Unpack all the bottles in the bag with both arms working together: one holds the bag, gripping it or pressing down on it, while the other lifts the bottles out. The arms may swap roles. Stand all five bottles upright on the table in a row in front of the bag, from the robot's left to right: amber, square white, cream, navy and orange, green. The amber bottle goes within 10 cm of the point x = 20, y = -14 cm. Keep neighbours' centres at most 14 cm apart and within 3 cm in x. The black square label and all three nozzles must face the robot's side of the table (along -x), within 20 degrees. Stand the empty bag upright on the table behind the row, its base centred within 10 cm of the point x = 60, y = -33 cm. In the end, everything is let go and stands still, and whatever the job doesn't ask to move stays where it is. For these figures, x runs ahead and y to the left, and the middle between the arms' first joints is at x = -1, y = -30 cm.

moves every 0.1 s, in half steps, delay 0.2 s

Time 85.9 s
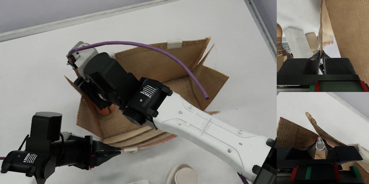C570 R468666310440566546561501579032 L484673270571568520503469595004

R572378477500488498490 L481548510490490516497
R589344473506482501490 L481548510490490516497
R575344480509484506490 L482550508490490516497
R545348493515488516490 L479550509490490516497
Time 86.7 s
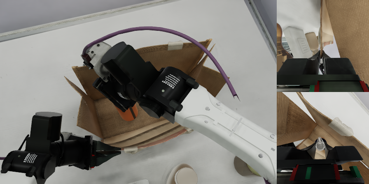C570 R484659304448578535555499584032 L484673270571567520503469595004

R525348498520488528490 L480550507490490516497
R519360497520490528490 L479550509490490516497
R540342487522486528490 L479550509490490516497
R528350488522488528490 L479550509491490518497
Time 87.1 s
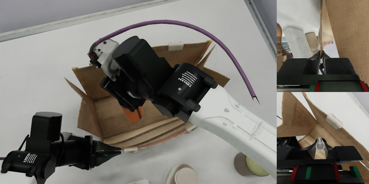C570 R489653303446577534552500585032 L484673270571567520503469595004

R521358491520488528490 L479550509491490518497
R543344484522486528490 L479550509491490518497
R530360487520486528490 L479550509491490518497
R545352478520486528490 L479550509491490518497
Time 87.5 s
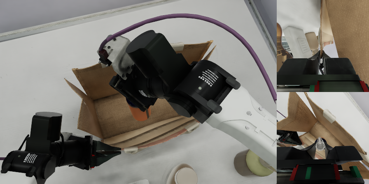C570 R494647301444577532549500587032 L484673270571567520503469595004

R531360483521488530490 L479550509491490518497
R540356473521486530490 L479550509491490518497
R548356467522484528490 L479550509491490518497
R540368471520484526490 L479550509491490518497
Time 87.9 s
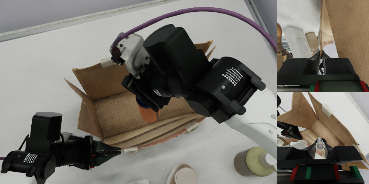C570 R500641299442576530547500588032 L484673270571567520503469595004

R551372461520484526490 L479550509491490518497
R555376454518482525490 L479550509491490518497
R563376446518480525490 L479550509491490518497
R551388453518482525490 L479550509491490518497
